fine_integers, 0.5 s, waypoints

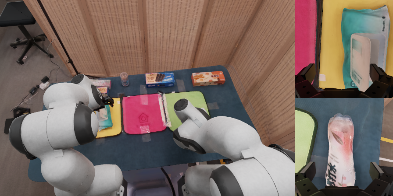R 268 -271 111, -9 -44 -89, -95 -24 21, 85. L 452 287 102, 5 -19 -98, -21 96 -19, 85. Camera -92 11 1101, 52 1 -85, -1 -100 -2
26795,-27100,11144,21758,-16154,2732,8497,45158,28747,10235,-3349,30797,-3010,8476

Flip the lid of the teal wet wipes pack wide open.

27028,-28358,8571,21722,-16195,2719,8499,46494,22322,8776,-3628,31217,-484,8469
